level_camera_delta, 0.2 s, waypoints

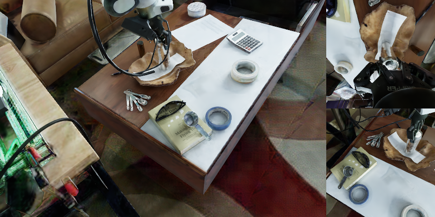R -72 580 797, 15 98 15, -72 1 69, 53. Camera 721, -9 78 61, 99 11 0

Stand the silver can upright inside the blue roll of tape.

R499498499500500500501
